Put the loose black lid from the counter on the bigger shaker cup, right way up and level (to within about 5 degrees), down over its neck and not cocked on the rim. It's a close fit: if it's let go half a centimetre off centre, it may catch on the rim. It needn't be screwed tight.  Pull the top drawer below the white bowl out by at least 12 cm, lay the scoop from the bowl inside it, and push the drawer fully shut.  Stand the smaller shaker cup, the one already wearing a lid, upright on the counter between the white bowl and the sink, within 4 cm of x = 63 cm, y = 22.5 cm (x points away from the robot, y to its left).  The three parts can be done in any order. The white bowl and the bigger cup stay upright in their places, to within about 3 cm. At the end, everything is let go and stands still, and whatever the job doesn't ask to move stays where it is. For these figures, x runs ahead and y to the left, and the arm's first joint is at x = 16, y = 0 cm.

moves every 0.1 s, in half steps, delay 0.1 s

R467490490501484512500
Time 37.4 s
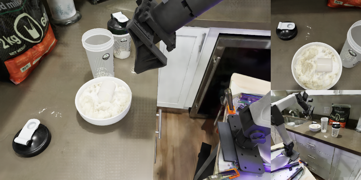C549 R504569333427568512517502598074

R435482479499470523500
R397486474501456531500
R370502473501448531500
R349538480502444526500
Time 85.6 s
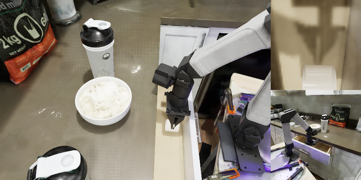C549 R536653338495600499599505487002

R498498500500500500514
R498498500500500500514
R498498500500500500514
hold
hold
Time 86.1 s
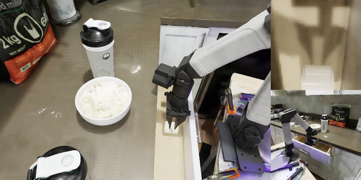C549 R535653337495600499599505488016

hold
hold
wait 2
R517476487494500493500
R537456476488500486500
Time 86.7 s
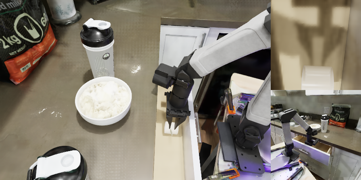C549 R536653337495600499599505487016

R539412476489494490500
R532376478492488500500
R538358495497482513500
R555358505500476518500
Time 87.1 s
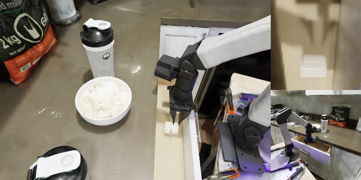C549 R537640337495600499599505489016

R606404513497478513500
R642444514493482506500
R646482524497486503500
R634504526499486504500
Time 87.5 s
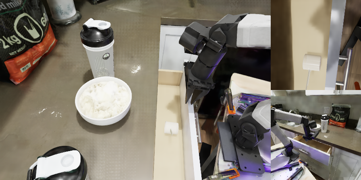C549 R549623346483598506598518490016

R607538525501490506500
R587566528504496507500
R550596512503492505500
R517610512506488507500
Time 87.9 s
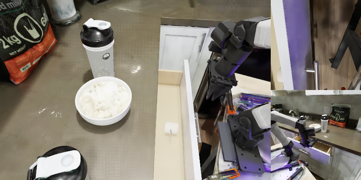C549 R568629351484598507597517483016

R496612509508486508500
R491612513506490509500
R489600505504496509500
R487590499500500508500
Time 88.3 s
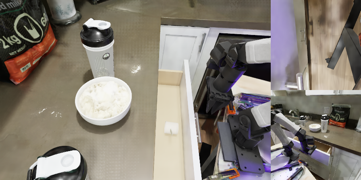C549 R570646349484599503598516485016

R475564500500500508500
R461542501500500508500
R438520515506502517500
R425508521508504523500
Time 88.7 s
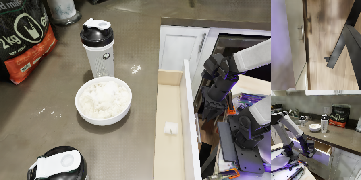C549 R568656348484599501598516486016

R409502523508506531500
R391498525508506539500
R367492529509504551500
R352488533509504560500
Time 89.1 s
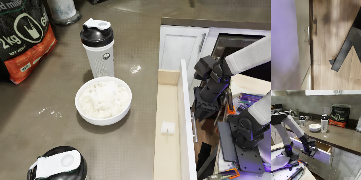C549 R560658348481598503597519487015

R350482533510504564500
R352480533510502564500
R363480528508502556500
R376482523504500550500
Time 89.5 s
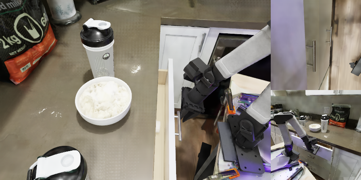C549 R545660350464593505592536487015

R394482520504500542500
R407480517502500534500
R425482512503498528500
R438486509501498522500
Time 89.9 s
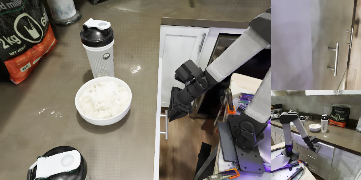C549 R533660351453588506587548487015

R452486508500498518500
R462486505500496516500
R470486505499496515500
R472486505499496515500
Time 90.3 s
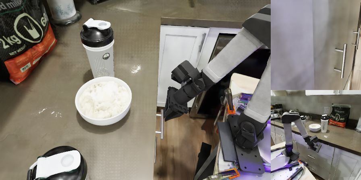C549 R530660351450586506586550487015

R472486505499496515500
R472486505499496515500
R474486504501498512500
R481486505500498510500
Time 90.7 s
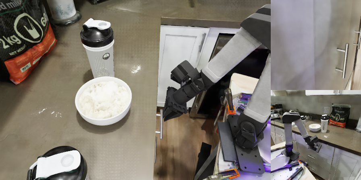C549 R529660351449586505585552488015

R483486504502498510500
R484486504502498508500
R484486504502498508500
R484486504502498508500
R484488504502498508500
R486488503502498508500
R487488505502500508500
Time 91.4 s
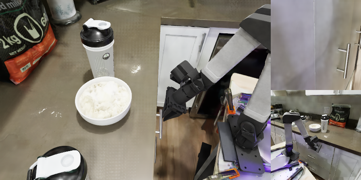C549 R528660351448585505584552488015

R489488505502500508500
R491490504501500506500
R491490504
R493492506
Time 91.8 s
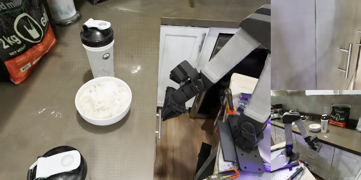C549 R528660351447585505584553488014

R493492506
R493492506
R493492504
R493492504
R493492504
R493492504
R493492504
R493492504
R495492503
R495494503
R495494503
R495494503
R495494503
R495494503
R495494503
R495494503
R495494503
R495494503
R495494503
R530506488497496486500
R567516473491494471500
R597508459485494463500
R622504445477496456500
R621476439478498460500
R618458429479498464500
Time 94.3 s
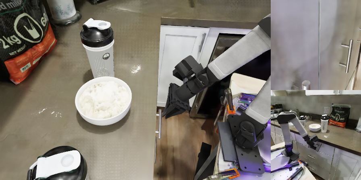C549 R529651352443582504581558489015

R626464411477498458500
R630480402472500453500
R624506409469502448500
R615526422470504446500
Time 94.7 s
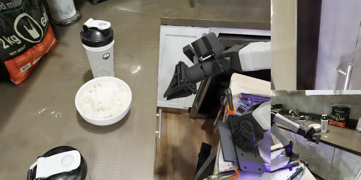C549 R528624352427567512568574498016

R609560434469506440500
R603584441468508438500
R600610448467508434500
R598624453467508432500
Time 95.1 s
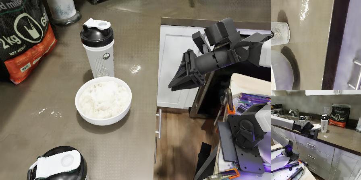C549 R530611349422562513562578501016

R595628458467508432500
R593628460467510432500
R591626461469510433500
R589626461469508433500
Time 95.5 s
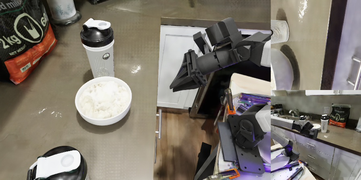C549 R531611348423563512563578500016

R588622464470510435500
R582614463472510439500
R576594465476510446500
R564570468481508455500
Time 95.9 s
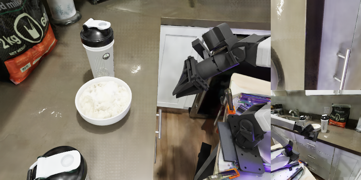C549 R535619347430571508571570496016

R551548475485508465500
R542536479487508472500
R534528481488508478500
R525520484489506482500
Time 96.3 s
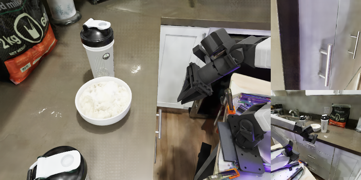C549 R539624345439579507579561492016

R517512487491504488500
R508504492495502495500
R503500495
R498496499
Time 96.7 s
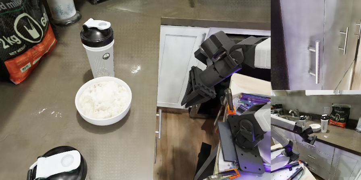C549 R542627344445583505582556489016

R496496501
R496496501
R496496501
R496496501
R496496501
R496496501
R496496501
R496496501
R496496501
R496496501
R496496501
R496496501
R497496503
R499498502
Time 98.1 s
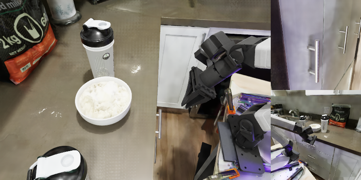C549 R542627343445583505582555489016

R499498502
R499498502
hold
hold
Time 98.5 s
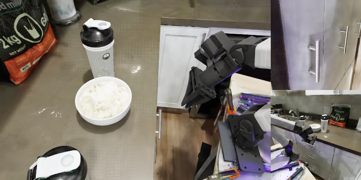C549 R542627343444583504582556489016

done
